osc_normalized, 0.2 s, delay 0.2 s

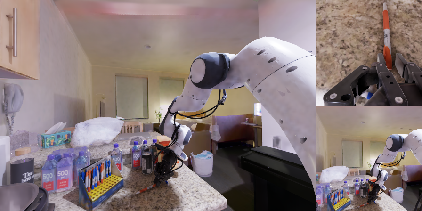R 572 -114 15, 14 65 -75, 98 -20 0, 24. Camera 113 326 417, 70 -71 1, -71 -70 -2

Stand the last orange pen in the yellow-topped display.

[0.000, 0.000, -0.005, 0.004, -0.003, 0.001, 0.99]
